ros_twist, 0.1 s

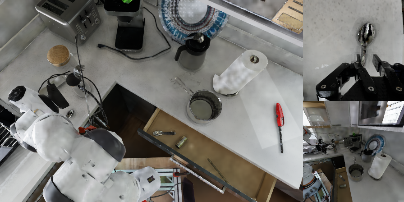R 343 407 38, -1 -2 -100, -77 -64 2, 32. Camera 85 -85 1015, 34 0 -94, -1 -100 0

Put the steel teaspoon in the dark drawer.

twist: {linear: {x: 0.000, y: 0.002, z: -0.042}, angular: {x: 0.00, y: 0.00, z: 0.00}}
gripper: {position: 0.032}
